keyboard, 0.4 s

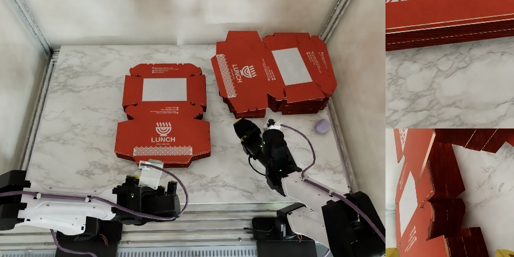R 169 851 442, -43 39 82, 41 89 -21, 53. L -104 861 263, 10 73 67, 99 0 -15, 93. Camera 967, 1 89 46, 100 -2 0

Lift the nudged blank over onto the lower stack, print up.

R> d3 r9 w19 i4 e13 j16 z2 L> d17 f18 s22 k1 e1 j2
